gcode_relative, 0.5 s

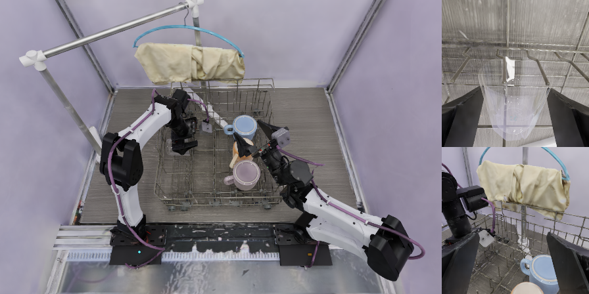R 265 -95 337, 79 50 36, 54 -84 0, 88. L 346 148 112, -2 -30 -95, -100 -7 4, 78. Camera -164 -9 970, 50 0 -87, -1 -100 -1

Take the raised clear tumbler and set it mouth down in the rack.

T1 G91 G1 X-0.3 Y-0.9 Z2.6 A0.3 B-0.3 C-0.1 S88.4
T2 G91 G1 X0.4 Y-6.9 Z54.0 A-0.6 B0.3 C3.6 S63.5
